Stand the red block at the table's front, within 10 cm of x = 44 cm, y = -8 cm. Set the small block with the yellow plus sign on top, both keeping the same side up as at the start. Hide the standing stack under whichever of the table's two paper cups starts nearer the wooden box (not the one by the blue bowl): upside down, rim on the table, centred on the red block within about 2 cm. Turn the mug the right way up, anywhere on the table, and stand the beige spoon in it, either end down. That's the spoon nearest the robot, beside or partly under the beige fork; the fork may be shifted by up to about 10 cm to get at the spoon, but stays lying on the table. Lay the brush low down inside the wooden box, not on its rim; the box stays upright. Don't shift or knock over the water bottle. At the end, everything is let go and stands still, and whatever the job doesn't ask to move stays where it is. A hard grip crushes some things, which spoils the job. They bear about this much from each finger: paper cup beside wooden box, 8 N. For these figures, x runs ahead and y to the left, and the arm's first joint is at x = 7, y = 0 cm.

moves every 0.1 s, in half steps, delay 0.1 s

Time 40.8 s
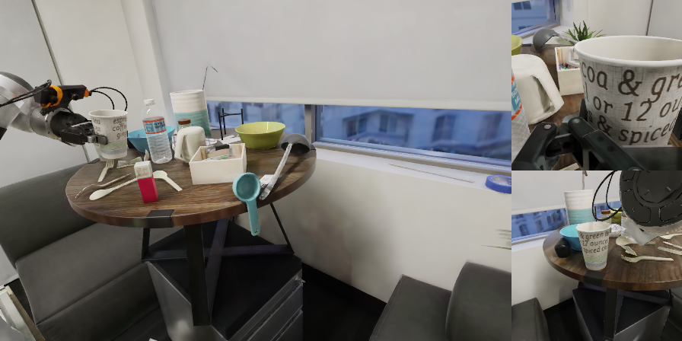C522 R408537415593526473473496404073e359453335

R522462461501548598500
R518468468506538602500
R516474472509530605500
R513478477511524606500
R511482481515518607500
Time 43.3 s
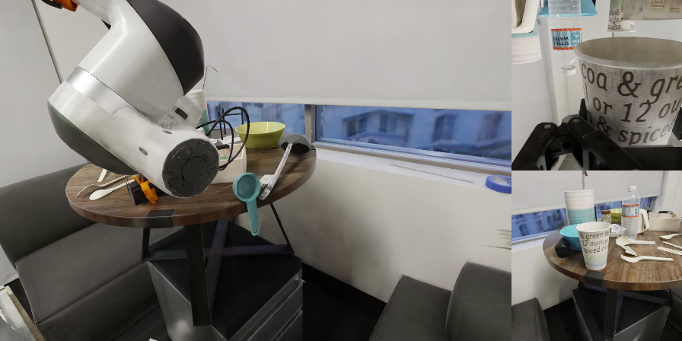C522 R431527390453499588412500453073e375453316

R503502484513540505500
R501498492508522503500
R505496498506512502500
R506494502503506503500
R505492504
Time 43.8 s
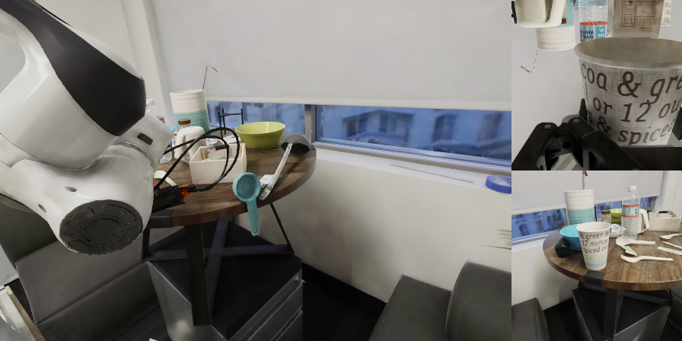C522 R431529387468494595405501468073e366453309

R505492504
R505492504
R504494501
R502496501
hold
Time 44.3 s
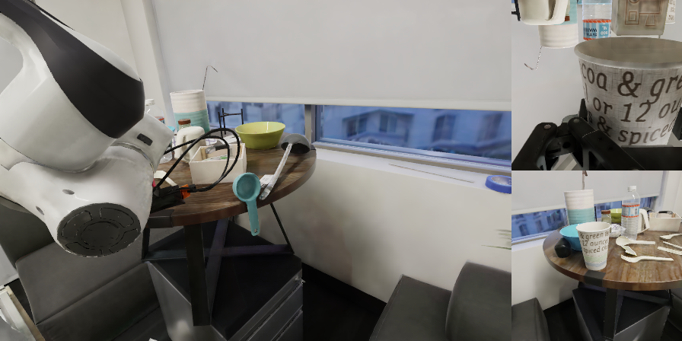C522 R432528387469493595405501469073e365453309

R499496502
R499496502
R499498502
hold
hold
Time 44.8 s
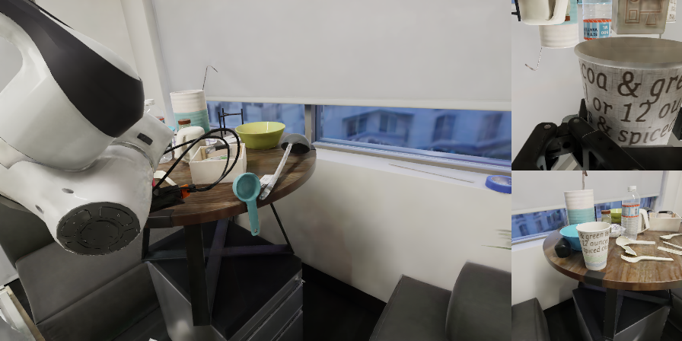C522 R431528388469493595405500469073e366453310

hold
R500520500
R500542500
R500570500
R500592500
R503602499
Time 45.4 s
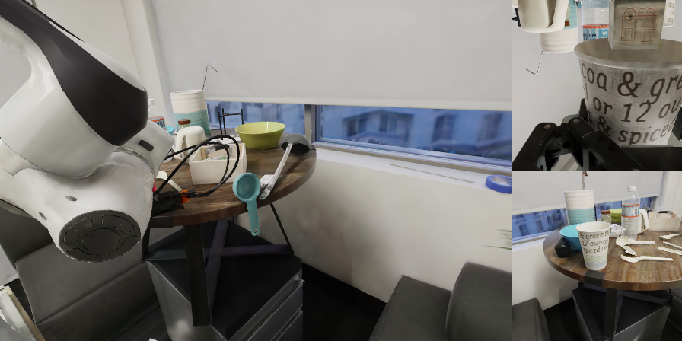C522 R431534388470494595405499470073e370453312

R503602499
R504590499
R507576498
R509558499
R509546499
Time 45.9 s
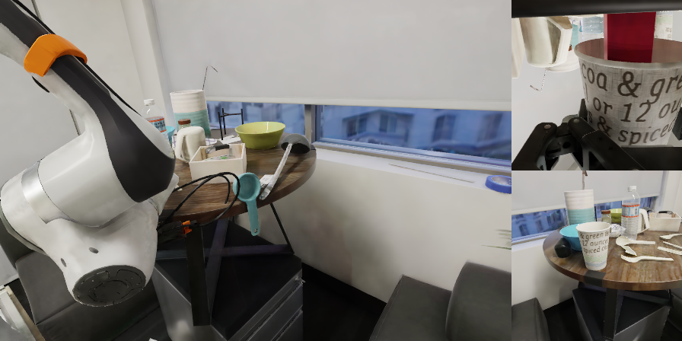C522 R430548388471493595404498471073e383454320

R509530499502496494500
R507518498502496494500
R504510499502498494500
R504506499
R503504499
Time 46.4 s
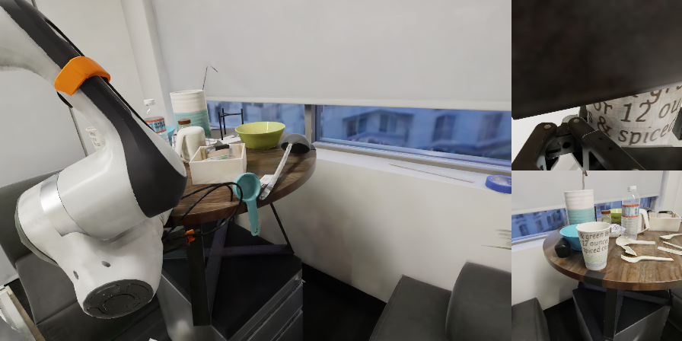C522 R431551388471493595404498470073e388455323

R503506499
R503506499
R503506499
R501504498
R500502500
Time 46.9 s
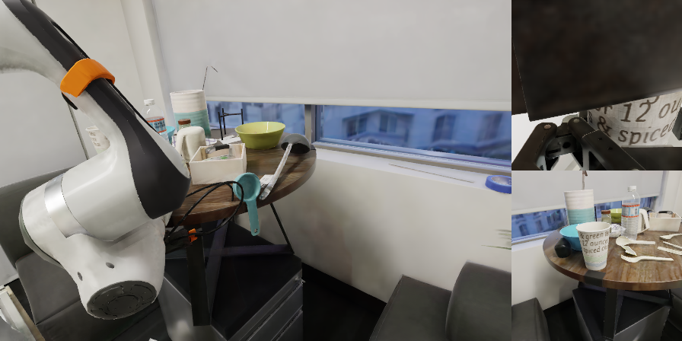C522 R431552388470493595405500470073e390456324

hold
hold
hold
hold
R498498499500500500516
R498498499500500500516
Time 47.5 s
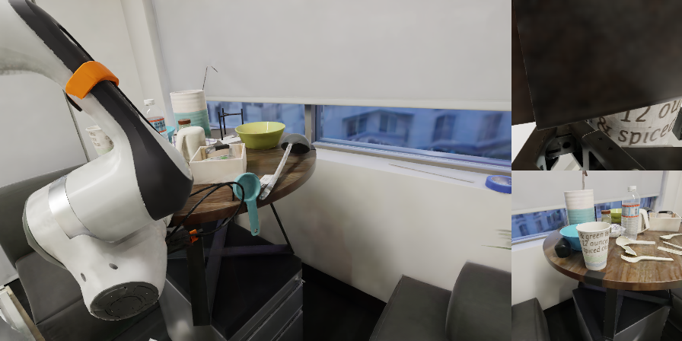C522 R431552388470493595405500470075e390456325

R498498499500500500514
R500498500500500500505
hold
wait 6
R498468499
R498440499499498502500
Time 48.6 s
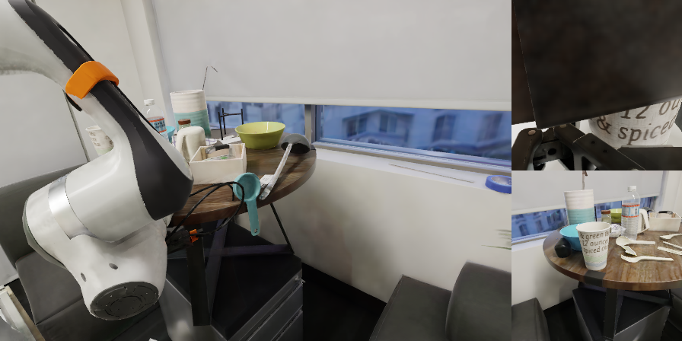C522 R432552388470493595405501470089e388455323

R497396501489484500500
R493366502478470501500
R492378506458448493500
R491402514441432487500
R493446521425426479500
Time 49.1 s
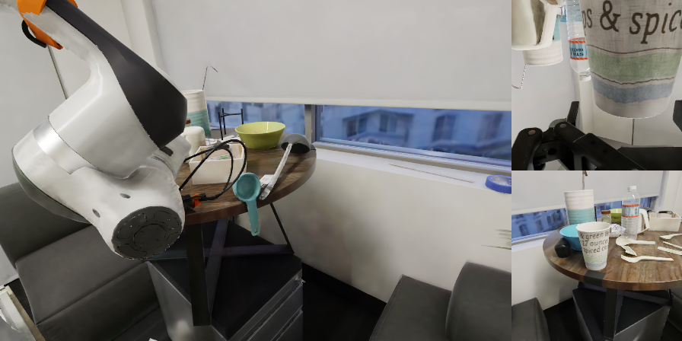C522 R431533387454500589411497454089e377453317

R499482527418424475500
R504508529415426470500
R510522527417430466500
R517528525417434458500
R521530524419438452500
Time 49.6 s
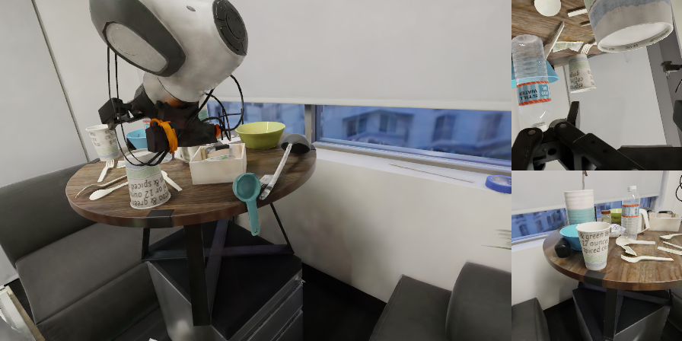C522 R428528391427548549438482424089e374453320

R524528528423442443500
R529524532427446436500
R533524537435448426500
R536522543443450420500
R534522548452452415500
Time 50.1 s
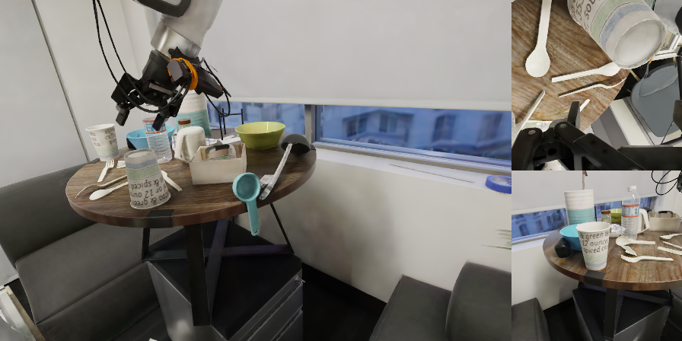C522 R430531394446584491457464417089e375453328

R531520549459450411500
R529516551471448409460
R525516549480446408460
R520518545490442409462
R516520544496438411472
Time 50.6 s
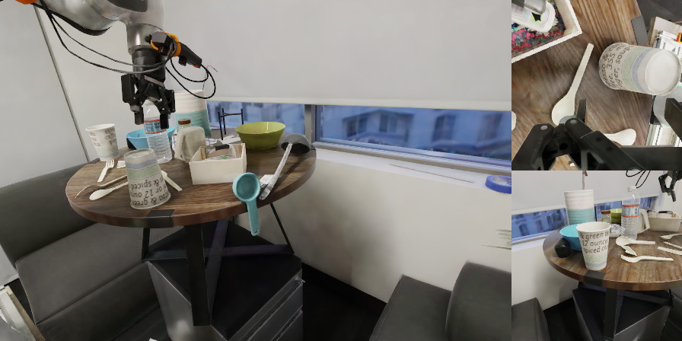C522 R437532404515590459466466412067e368452328

R512522543505432415481
R508524543512426419491
R504526544519420428500
R498528542523414436500
R491532537526412450500
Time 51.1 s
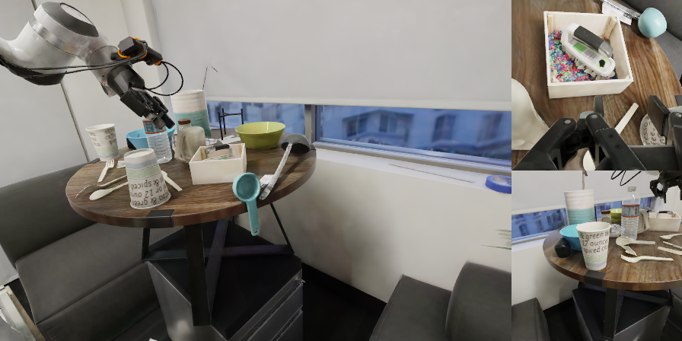C522 R442534415572568485496482402049e359453317

R482534532525410460500
R479538524521416476500
R477540517518422485500
R474542514515430495500
R472542518512434502500
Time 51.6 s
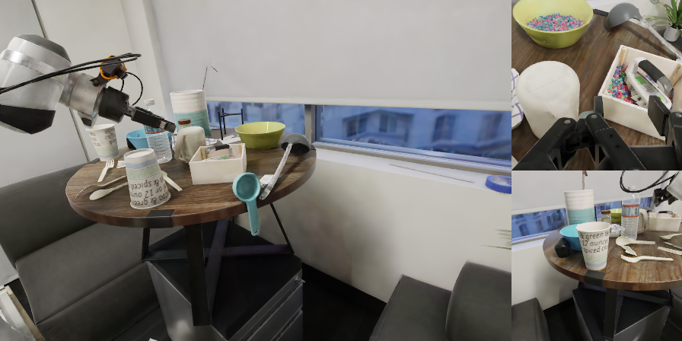C522 R442537422581549531540491409049e353455304

R468548518507440509500
R467552520504444512500
R463560525501448515500
R459568536498448516500
R459570538497460516500
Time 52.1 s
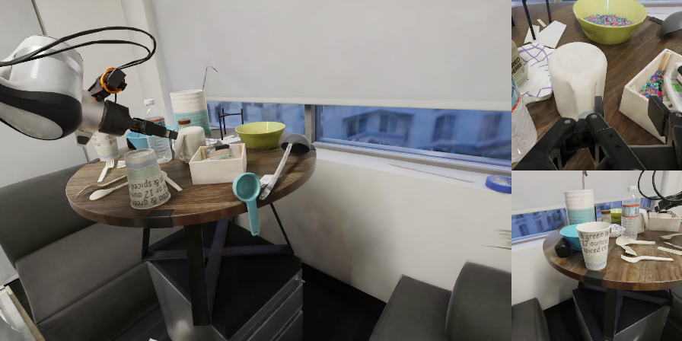C522 R439542423565546561570496429049e358456301

R461570537495472515500
R467556527493484513500
R474540518494490511500
R483526511495494509500
R489520507495494507500
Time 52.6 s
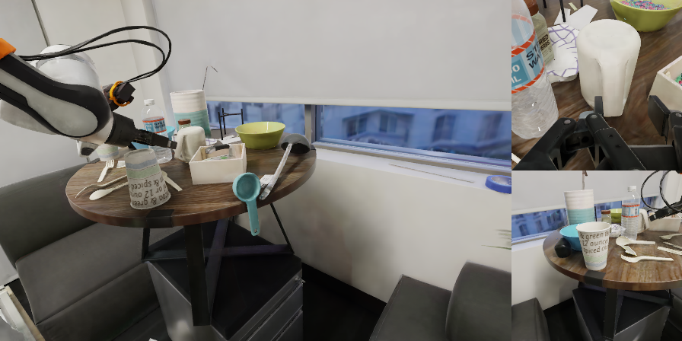C522 R435549427554549569579499438049e368455302

R490518505495494507500
R488520504495494507500
R488518504496496505500
R492512504497498503500
R495508502
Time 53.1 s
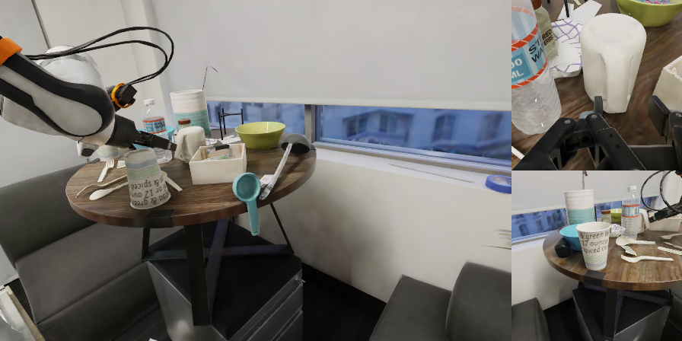C522 R434551428552550569580500440049e369454304

hold
hold
hold
R498496499
hold
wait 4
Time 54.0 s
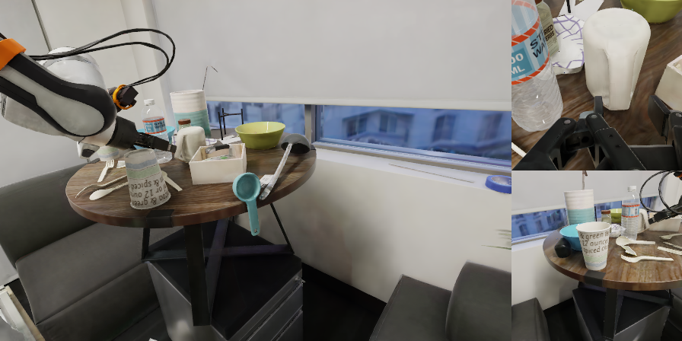C522 R433552428551551569580500440049e369454305

hold
hold
R501498496
hold
hold
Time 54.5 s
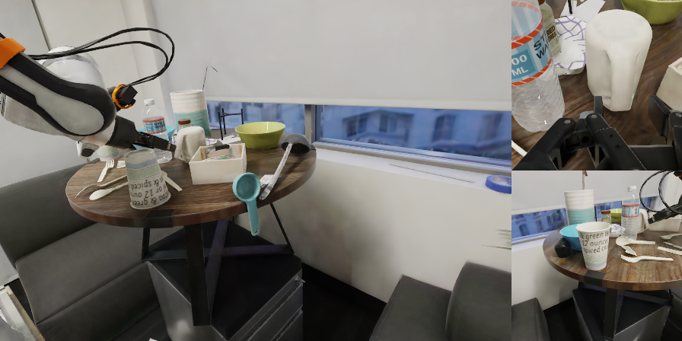C522 R433551428551551569580500440049e369454305

hold
hold
hold
hold
hold
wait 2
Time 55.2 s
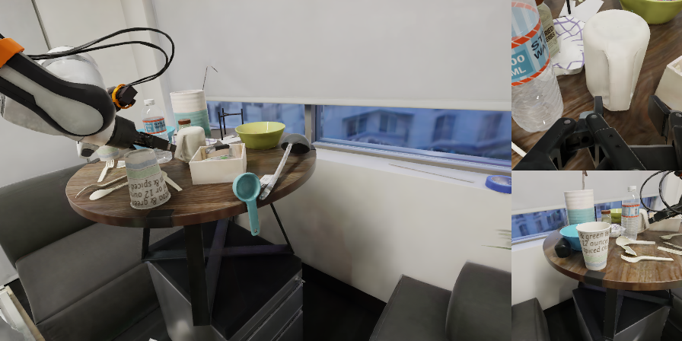C522 R433551428551551569580500440049e369454305

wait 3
R512506515500498500500
R522514529500496500500
R530522540
R536530549
R535530551e554494564
R530528547e549496558
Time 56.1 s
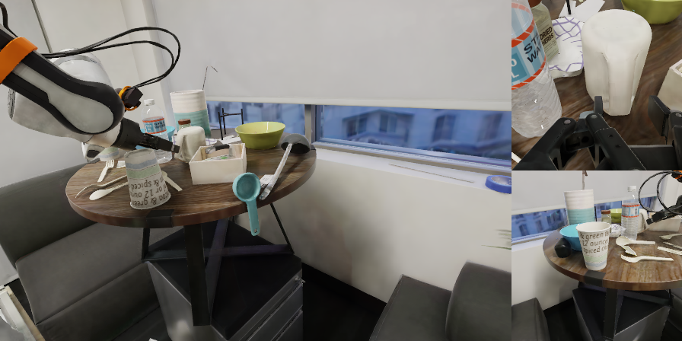C522 R436553430550551570581501441049e372454307

R523522536
R518512526
R517506519
R515502516
R514502514
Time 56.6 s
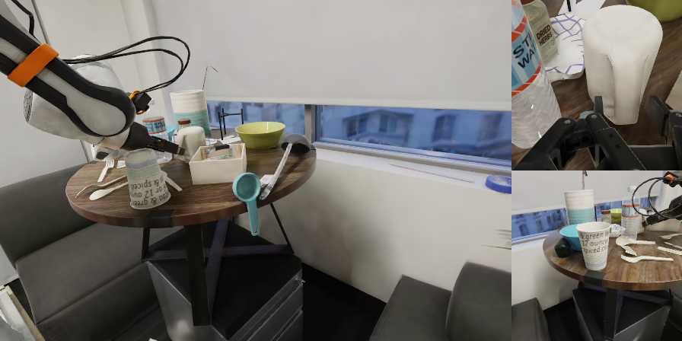C522 R437556434550552569580502441049e377454312

R512504513
R510504512
R507504509
R504502506
hold
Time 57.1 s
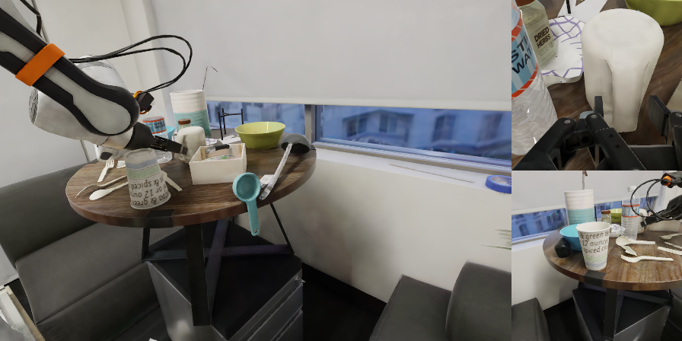C522 R439556435550551570581500442049e378454314

hold
hold
hold
hold
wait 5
R499498497500500500460
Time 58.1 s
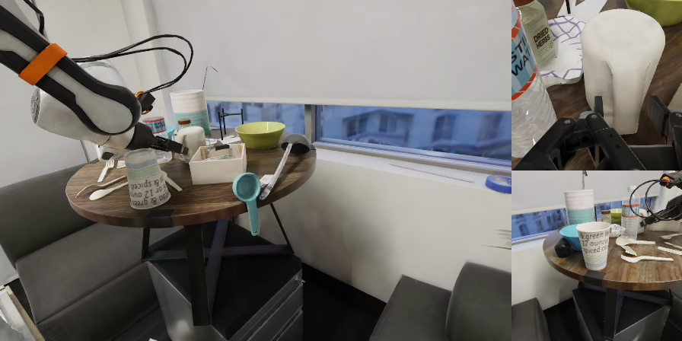C522 R439556436550551570581500441049e378453315

R499498497500500500460
R499498497500500500460
R499498497500500500464
R499468497500500500473e503506467
R499438497500500500477e492506452
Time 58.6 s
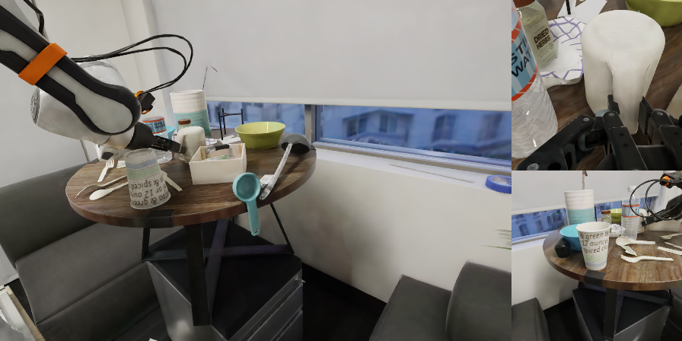C522 R439556436550551569581500441023e377454313

R510390491506512494477
R520346486515522488477
R540340470523546478490
R553354453529568472490
R560396434524590475490
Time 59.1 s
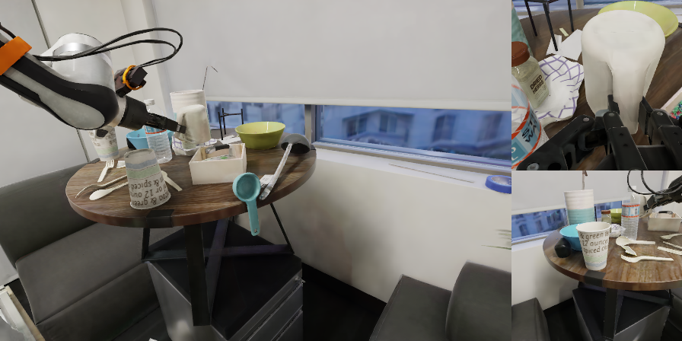C522 R444537435563544564571502429023e371454306

R557434423517600481490
R554462420506604496490
R555476422499604510490
R555484428492600527490
R557484442488596540490
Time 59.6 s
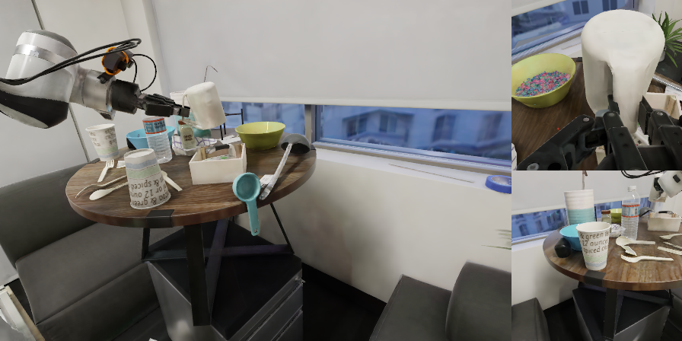C522 R455526417592537509506510401023e364454307

R553486453484588556490
R548488460485582567490
R544490465485572577490
R544492465488566587490
R539492467492558593490
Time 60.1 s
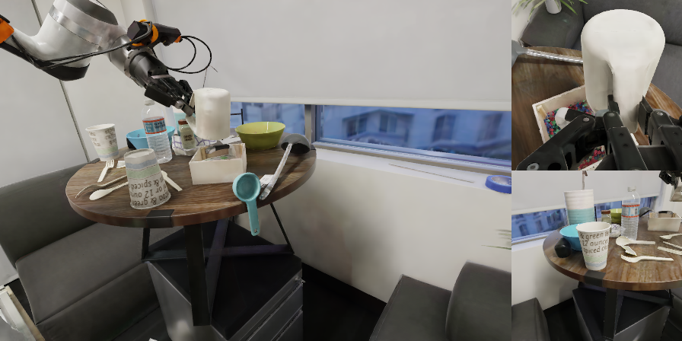C522 R462524403566567466456497410023e369452321

R536492470497550599490
R531494477502542601490
R529494483508538603490
R527496489516532603490
R526496492522528604490
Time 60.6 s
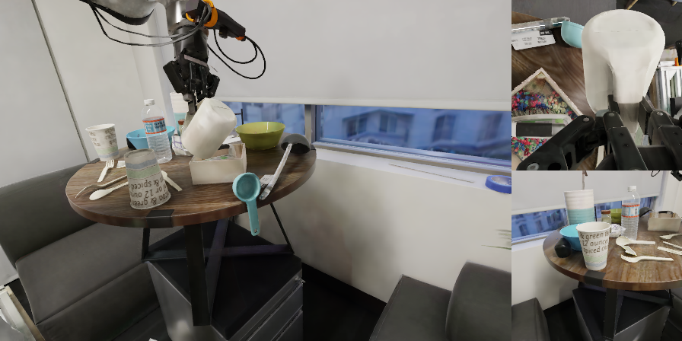C522 R466523389493590458439462430023e384457339

R527500495532526601490
R530502494539524599490
R532508494547524595490
R531510490554524592490
R530514487561526585490
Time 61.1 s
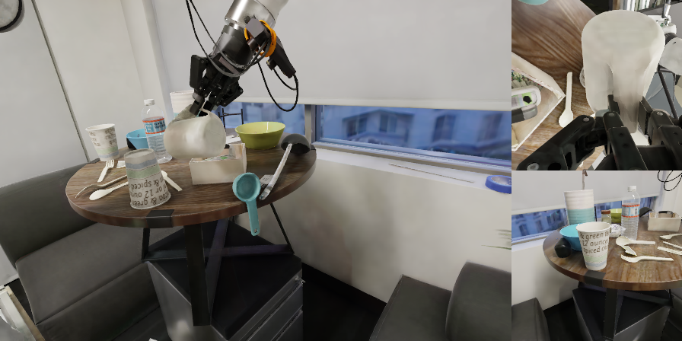C522 R468523383438577485451447431023e405468350

R525516483567528581490
R519518481573532575490
R511518481577536570490
R505520480582542563490
R496520482585548558490
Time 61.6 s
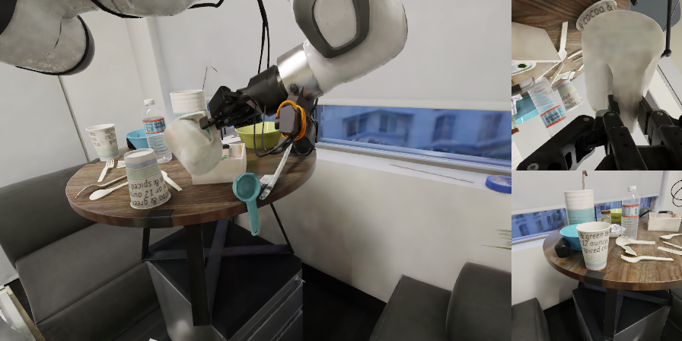C522 R472528377412536530456455423023e426483341

R486522485588556551490
R482524485588564544490
R479528488587572535490
R478532490585580528490
R479540494579588517490
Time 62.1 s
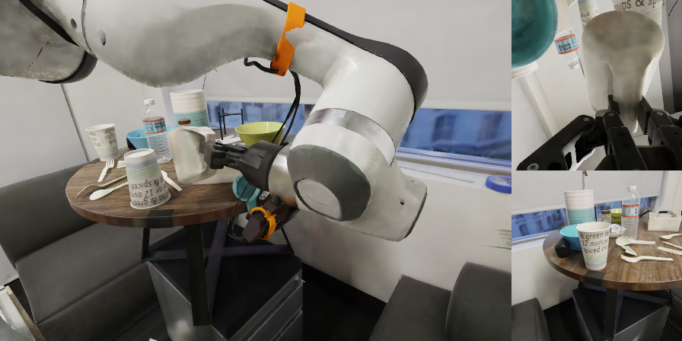C522 R472537369430483570433480428023e430485330

R479544494573594509490
R479544499563588503490e492488452
R481540500551582499490e497496454
R490538505535558498490
R498538506523540495490
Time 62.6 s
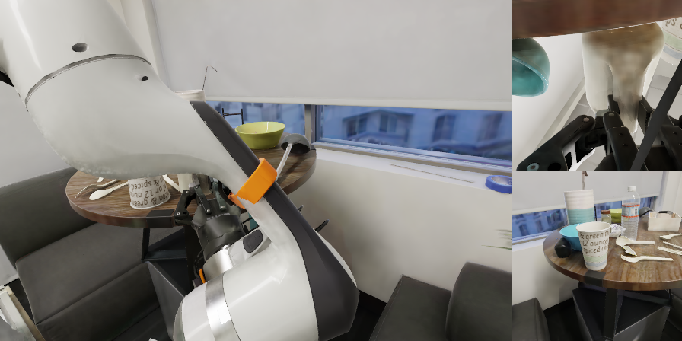C522 R467549366471453583406496465023e431486323

R506532508515522495490
R511528510510514495490
R513516511508508496490
R514508507508506496490e507512486
R515500505506506496490e505508485
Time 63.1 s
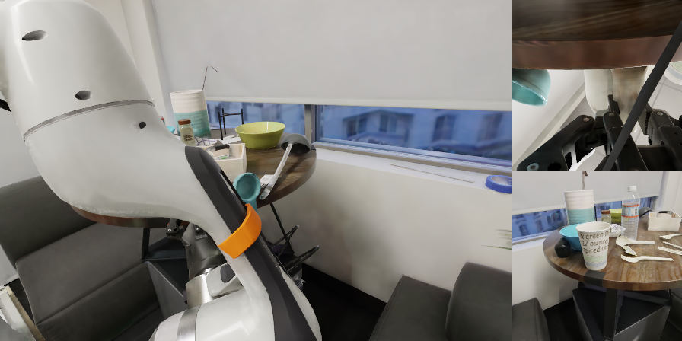C522 R466554367477450584404497472023e432488321

R514500503506506496490
R512500502506506496490
R512500502506504496490
R512500502505504498490
R510500501
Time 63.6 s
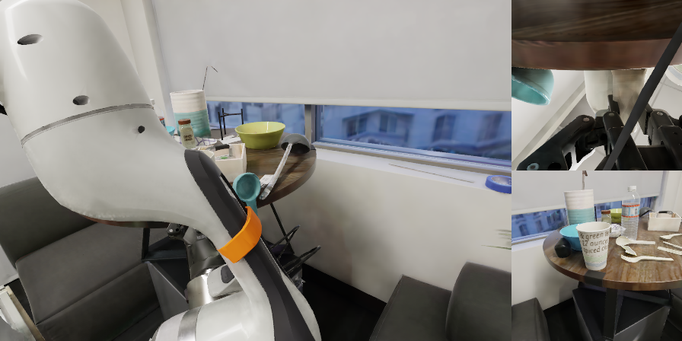C522 R467554367477450583404499473023e433488320

R506500500
hold
hold
hold
hold
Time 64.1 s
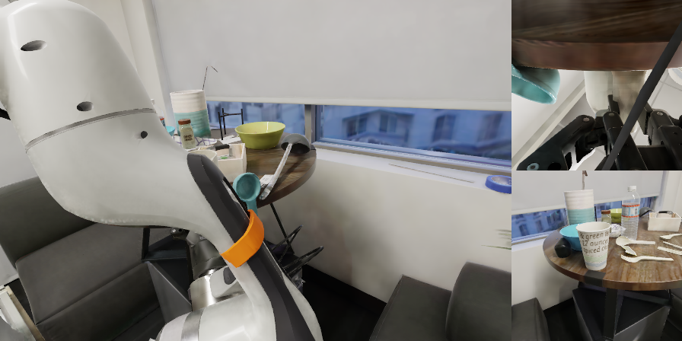C522 R468554367478449583403500474023e433489319

hold
R498498499500500500526
R498498499500500500526
R505482474500498500525
R511468451498498499517
R515444433492490497508
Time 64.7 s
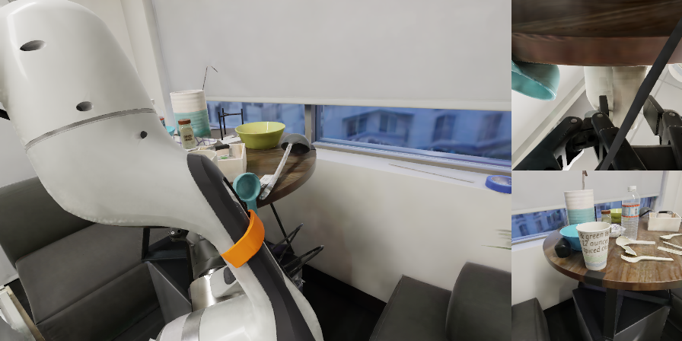C522 R469553366478447582403500474044e433489319

R515426427484482498500e466456464
R500412460463464495500e443428486
R485402495445448493500
R466410543424442494500
R455426579405442494500
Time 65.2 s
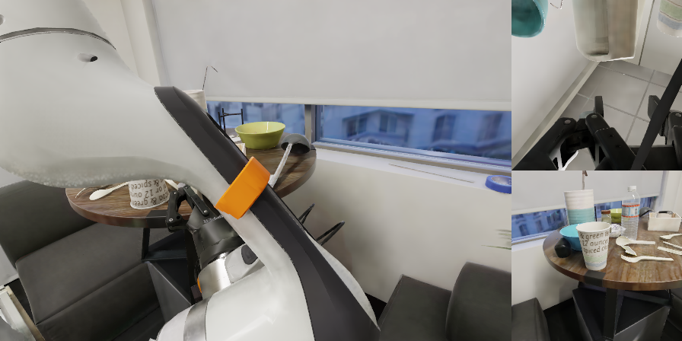C522 R471538357464457583409498459048e426481316

R443452601391452497500
R436470602384462499500
R433490593380478502500
R431502581378490503500
R426516571380504504500
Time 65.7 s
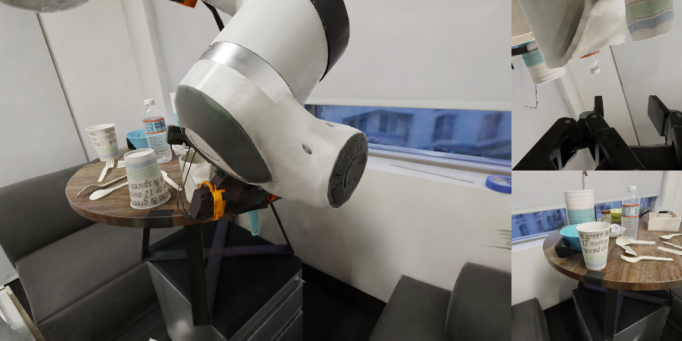C522 R461528376437518575425461446048e403462325

R423524566382512503500
R420532563383520501484
R421538561384526499484
R420544558386530493487
R423548555387532489500
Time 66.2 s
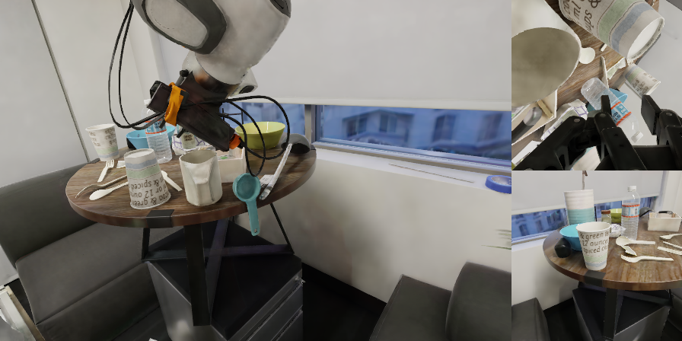C522 R447531390439564547425435492032e381454327

R424554553389534484500
R426558552389534477500
R427564555392532470500
R427568557394528464500
R429576557407520456500
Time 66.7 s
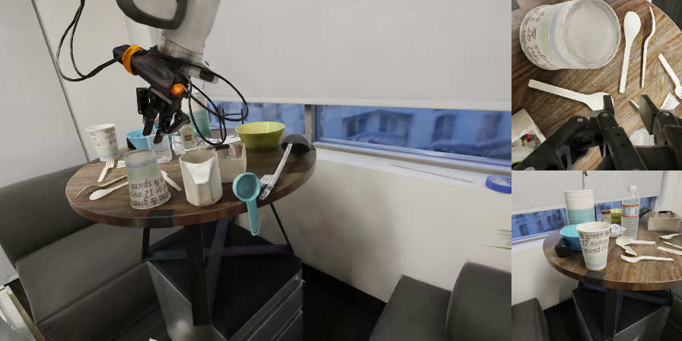C522 R432538401451587505422453541032e372452330

R433580563418514451500
R446584561443506458500
R454584558463500468500
R471572545482500479500
R484560533492500487500
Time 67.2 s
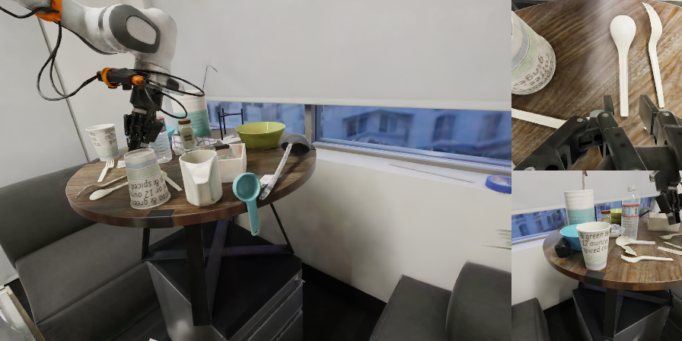C522 R415551412472590468418494556032e372453338

R498540516497502490500
R506526506498502493500
R510516501498502493500
R510514501498500493500
R510512501500500494500
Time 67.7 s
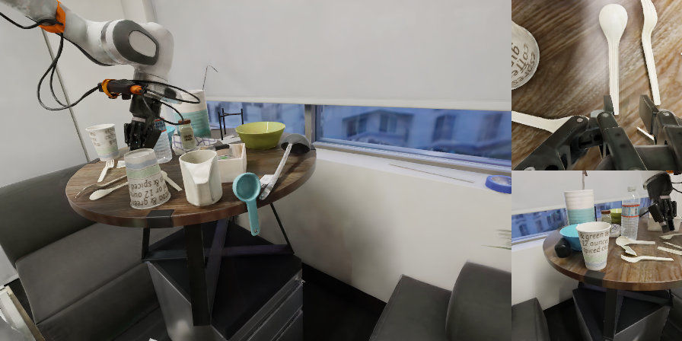C522 R413556415473590465418497557032e375454341

R510512501500500494500
R508512501
R504510499
R503506499
hold
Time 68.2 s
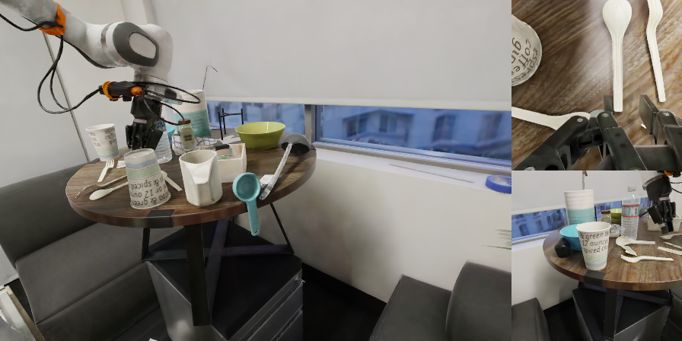C522 R414557415476591465418500557032e375454341

hold
hold
hold
hold
hold
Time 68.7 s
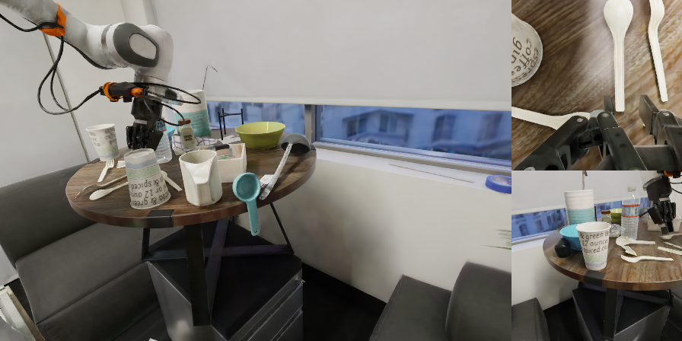C522 R414558415476591465418500557032e375454341

hold
R497510497
R494522494
R491532490
R490538488
R488538485
R490536486
R491528488
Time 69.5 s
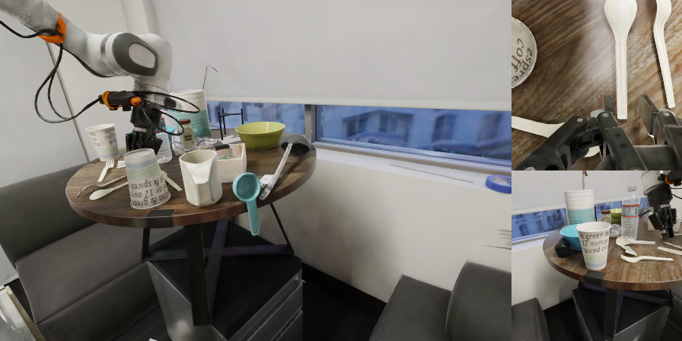C522 R413563413476591465418500557032e375454341

R491522490
R494514494
R495506496
R496502499
hold
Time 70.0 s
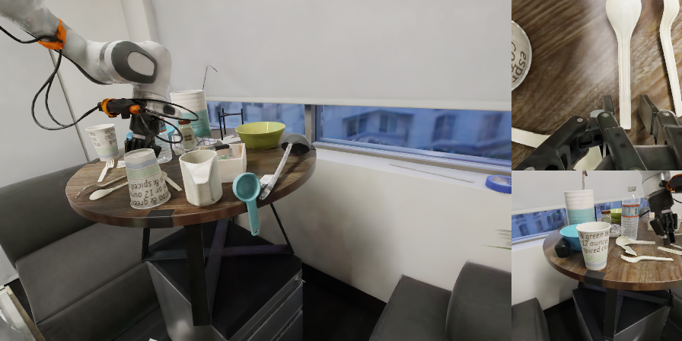C522 R412567412476590465418500557032e375454341

hold
hold
R498500499500502500468
R498500499500502500468
R498498499500502500471
R498498499500502500481
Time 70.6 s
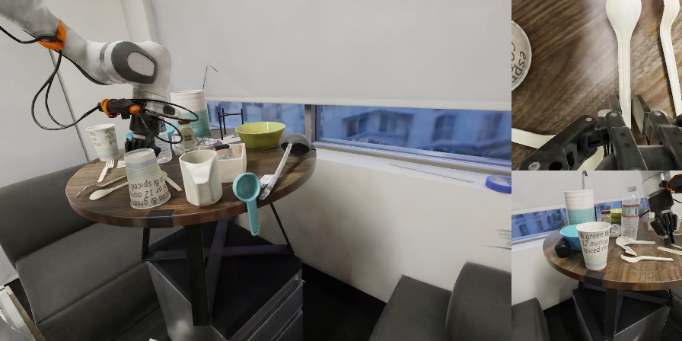C522 R412567412476590465418500557015e375454341

R498474499500502500490
R498450499500502500491
R510408495505502498491
R521372488510502497491
R549342477520502490491
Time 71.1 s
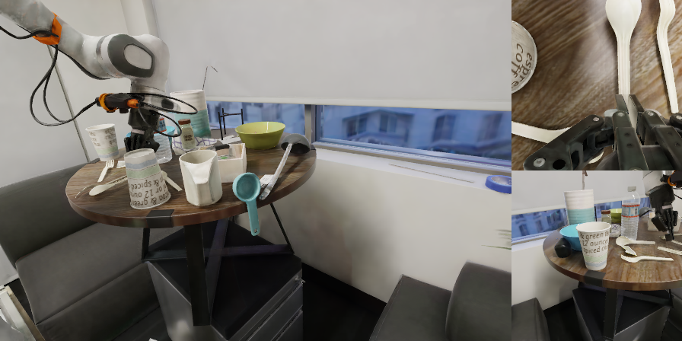C522 R413561412478592467418501557009e372454338

R570328464531502485491
R590328449542502479491
R598332439547500474491
R606346434556498467491
R613362434563498461491
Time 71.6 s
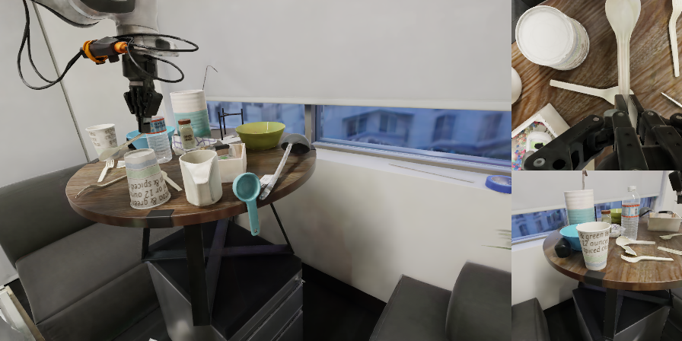C522 R432528405493599492420499560009e356453322

R621386429570496453491e393534390
R624404425575494446491e400542388
R617438429572492447491
R604466435567492450491
R586496448553492459491
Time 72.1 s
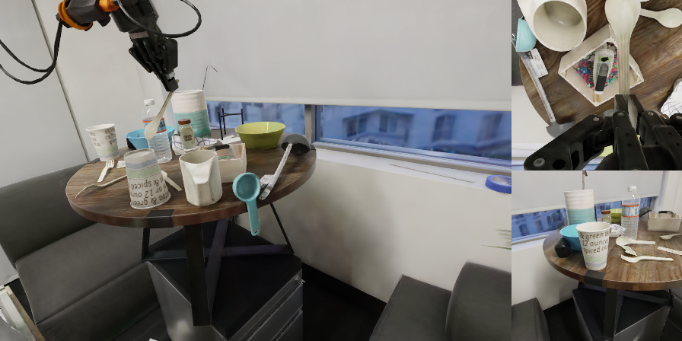C522 R456509394523591534420498559009e341457306

R576514459539492467491
R561520473524492479491
R550520484514492486491
R531510496507494492491
R520504503502494494491
